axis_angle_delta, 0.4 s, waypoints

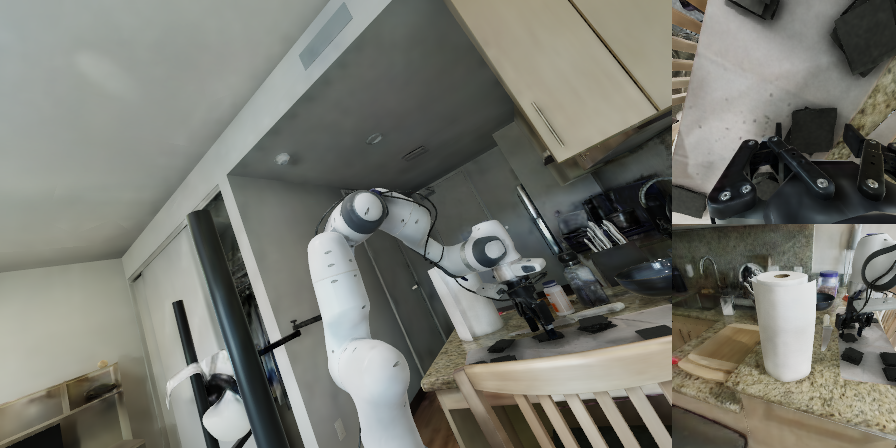R 542 15 18, 0 1 -100, 48 88 1, 74. Camera -203 -599 346, 41 89 22, 87 -31 -38

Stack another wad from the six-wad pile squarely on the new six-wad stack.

position: 0.3 -0.1 -0.2; rotation: -0.89 0.28 0.35 0.4; gripper: 7.4
